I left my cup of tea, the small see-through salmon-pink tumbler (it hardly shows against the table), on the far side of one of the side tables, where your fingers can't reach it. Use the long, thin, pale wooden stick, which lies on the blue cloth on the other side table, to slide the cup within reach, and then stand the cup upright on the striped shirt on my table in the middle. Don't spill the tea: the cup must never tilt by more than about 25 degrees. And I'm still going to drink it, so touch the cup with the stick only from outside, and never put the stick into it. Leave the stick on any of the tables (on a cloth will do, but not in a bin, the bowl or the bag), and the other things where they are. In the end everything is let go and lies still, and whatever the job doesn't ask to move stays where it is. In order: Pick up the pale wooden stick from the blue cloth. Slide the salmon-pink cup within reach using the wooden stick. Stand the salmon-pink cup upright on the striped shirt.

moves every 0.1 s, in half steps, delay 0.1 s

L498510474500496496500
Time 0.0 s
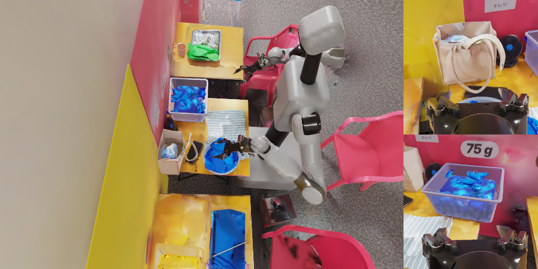C564 R560852528421558482478501598088e709797526 L521854399421559514519503598088e647813326

L496520450502494494500
L495526432499492492493e491434455
L497528428499492492493e480422447
L494526426497492492491
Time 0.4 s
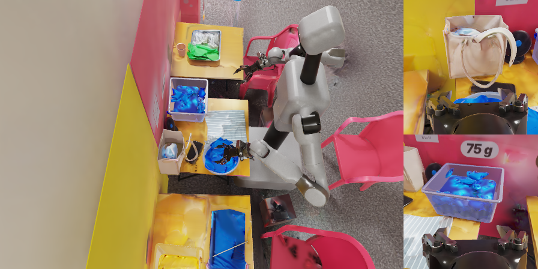C564 R560852528421558482478501598088e709797526 L520857390423563512515500599085e647806321

L499530428499492490494
L499526428499492492493e492440471
L498526426499490492495e488434471
L503528428497492490493
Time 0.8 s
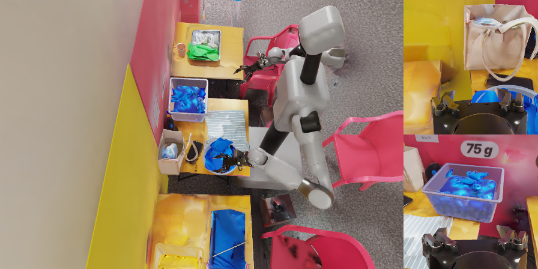C564 R560852528421558482478501598088e709797526 L520862376426567508509499600075e646795315

L503528428499492492495
L503528428499492492493
L504528425499492490495e501464490
L507526427499492490494e499464490
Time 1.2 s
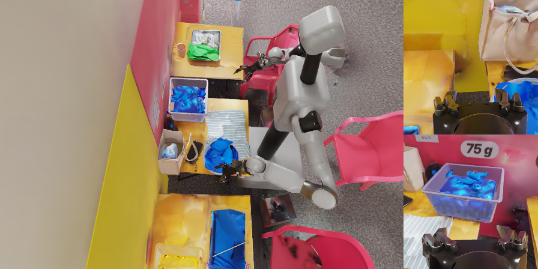C564 R560852528421558482478501598088e709797526 L521868362430572504504498600067e647788313

L507526427499490492500
L509528429499490492493
L509526429499492492495
L509526427501492492493e502476494
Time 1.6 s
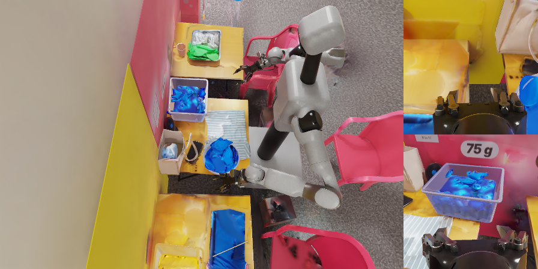C564 R560852528421558482478501598088e709797526 L522873349435576501498498600060e648783312

L511526427501490492495e497474492
L513526427499492490493
L515526429499492490495
L513526427499490492494
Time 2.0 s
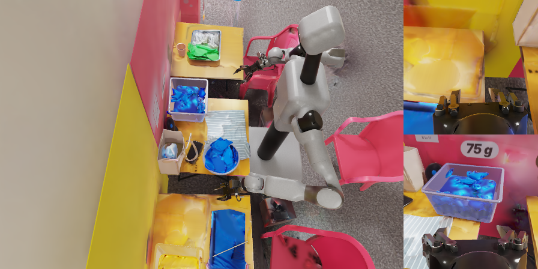C564 R560852528421558482478501598088e709797526 L524878335440580498493497600052e648779311

L515526429499490492500e494480494
L517526431501492492493e489474493
L517524431499492492495
L519526426499492492493
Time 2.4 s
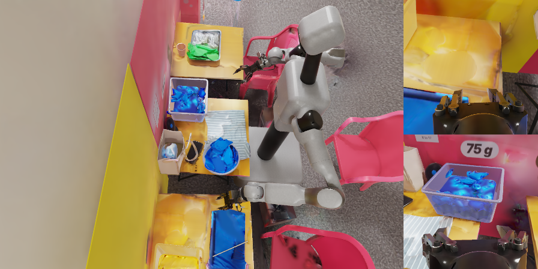C564 R560852528421558482478501598088e709797526 L527883322444583495487497599045e647776310

L519526430501492492500
L519524426499490492494e483478493
L521524430499492492500e479474492
L523524430499494490494
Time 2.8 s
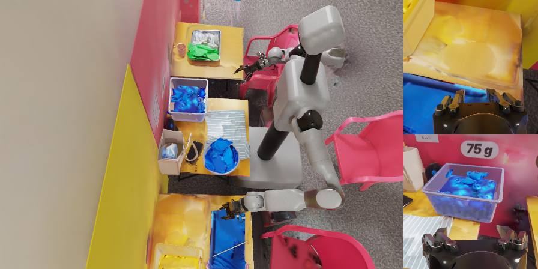C564 R560852528421558482478501598088e709797526 L531888309449586493481496598038e645774310

L525526430499492490495
L525524430499492492493
L525526432499492492495
L525524432499492492494e467478494
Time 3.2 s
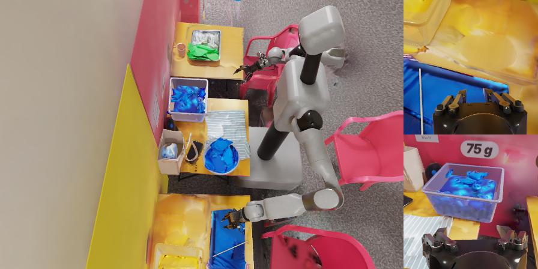C564 R560852528421558482478501598088e709797526 L535893296455589491476497597030e642771309

L525522434499492492500e463474493
L531526432499492490494
L533528431501492490495
L531524430499492492493
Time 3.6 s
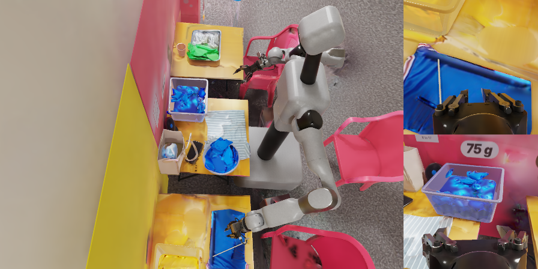C564 R560852528421558482478501598088e709797526 L540898284460591490470498595024e633766308

L531522428497492492500
L533526433499494490494
L533522433495498488500
L538524449493502486500e451502510
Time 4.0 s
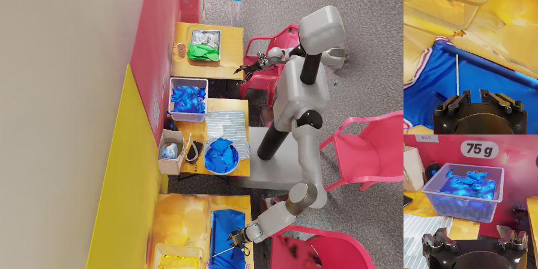C564 R560852528421558482478501598088e709797526 L544902272464593489465497593016e614757308

L528530472500496494500e478520504
L507530485
L507530489
L509520491
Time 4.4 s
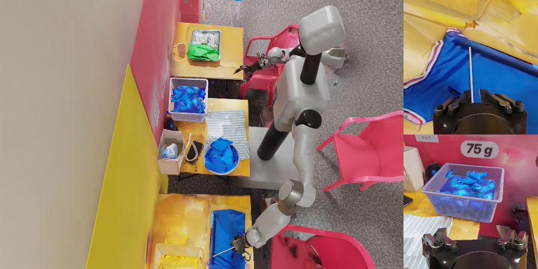C564 R560852528421558482478501598088e709797526 L548908267467594488463499593015e604759310

L506516494
L498516496
L500516498
L500514498
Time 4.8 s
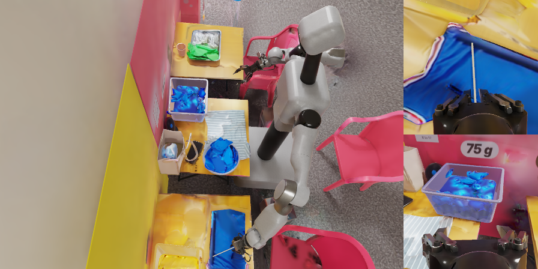C564 R560852528421558482478501598088e709797526 L548911266468594488463500593015e600762312

L500514500
L498514500
L500510500
L500504498
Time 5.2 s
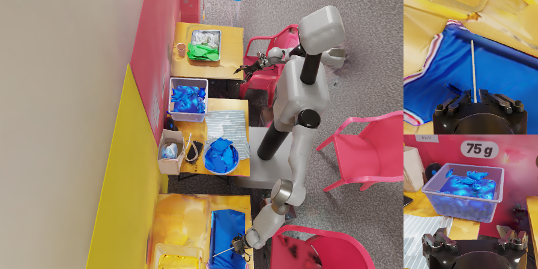C564 R560852528421558482478501598088e709797526 L549914266468594488463500593015e598764313

Le488500505
Le488498505
hold
hold
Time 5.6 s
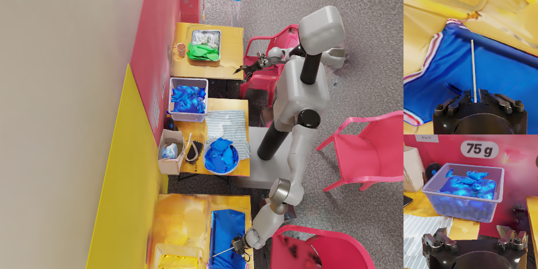C564 R560852528421558482478501598088e709797526 L549915266468594488464500593015e596764313

hold
hold
hold
hold
hold
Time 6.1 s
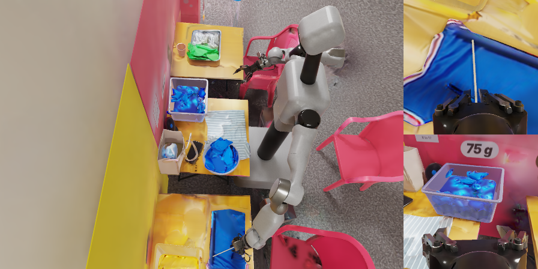C564 R560852528421558482478501598088e709797526 L549914266468594488463500593015e596764313

hold
L498506502
L500510502
L502512502500500498500
L502512500
